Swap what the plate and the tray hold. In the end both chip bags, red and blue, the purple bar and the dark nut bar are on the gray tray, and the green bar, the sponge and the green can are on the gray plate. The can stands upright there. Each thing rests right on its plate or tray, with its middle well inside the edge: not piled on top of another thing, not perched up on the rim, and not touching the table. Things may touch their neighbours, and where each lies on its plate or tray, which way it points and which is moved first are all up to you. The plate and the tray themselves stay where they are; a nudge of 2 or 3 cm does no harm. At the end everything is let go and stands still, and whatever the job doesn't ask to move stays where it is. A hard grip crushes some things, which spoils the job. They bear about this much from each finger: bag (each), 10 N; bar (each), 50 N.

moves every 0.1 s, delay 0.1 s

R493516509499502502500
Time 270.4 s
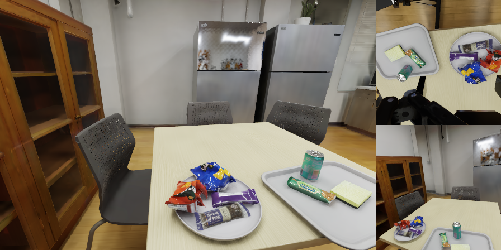C518 R541480301521596519402521499087e607413199

R487532518498503504500
R476558533497506505500
R467577544496508506500
R463586548495509507500
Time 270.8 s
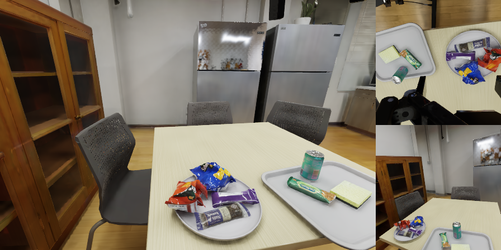C518 R538489306518597518402518501087e604411205

R462587550494509507500
R463584550495509506500
R463580549495509506500
R460577549495509507500
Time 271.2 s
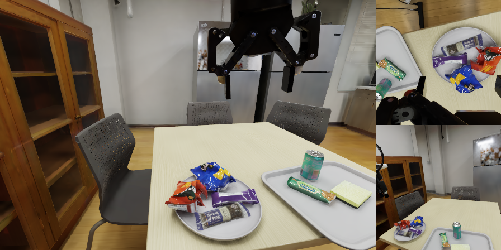C518 R529515319514598513401513509087e595407228

R458575550495509507500
R457576551495509507500
R456578551495509507500
R457579552495509507500
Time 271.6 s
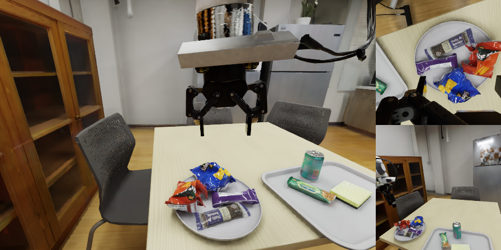C518 R520537331509599508402508516087e589411256

R458580553495509507500
R458579552495509507500
R458578551495509506500
R465560541497507504500
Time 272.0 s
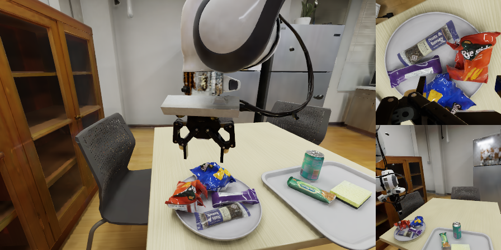C518 R511559343503600501403503524087e584424281

R473542532499505502500
R483516519
R492495510503501501500
R497487506503500500500
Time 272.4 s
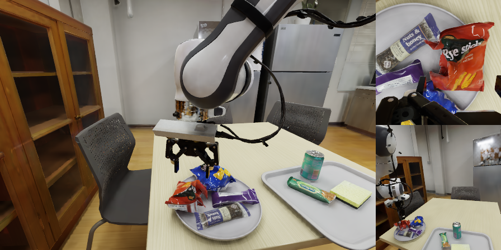C518 R505573350500600497404501528087e579437293

R500487505503500500500
R500489503
R501491502
R501492502
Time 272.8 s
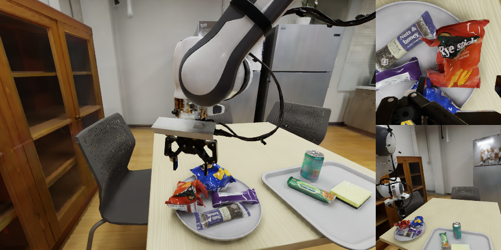C518 R504572351499600498404500528087e579437293

R501492502
R501493501
R501495500
R502497499
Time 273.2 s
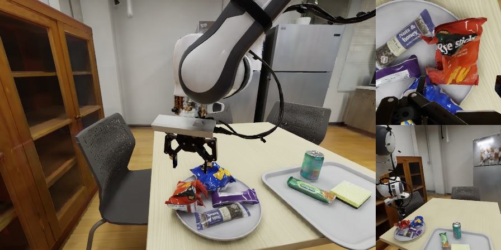C518 R503570352499600499404499528087e579436293

R502500498
R503501499
R502502499
hold
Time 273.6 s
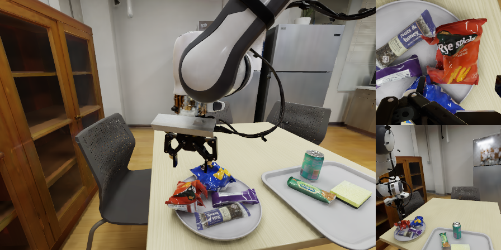C518 R504570351500600499404500528087e579436292

hold
hold
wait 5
R496509502
R494519504
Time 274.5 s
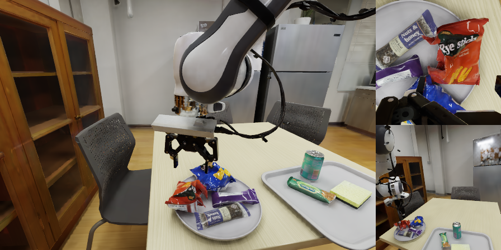C518 R504570351500600500404500528087e579436292

R492537505
R489553506
R491557505
R492554503
